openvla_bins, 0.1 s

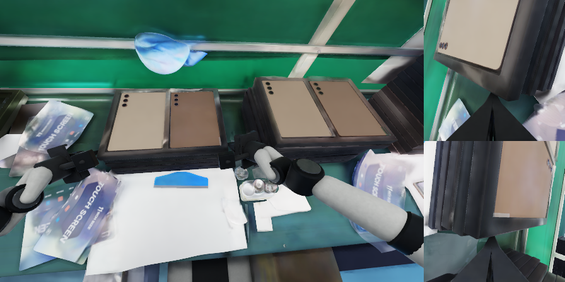R 64 10 561, -53 -19 82, -14 -94 -31, 0. L -358 35 517, 28 -32 91, 29 93 24, 0. Camera 624, 9 -47 -88

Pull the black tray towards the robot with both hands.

128 128 128 128 128 127 0 128 128 128 128 127 128 0
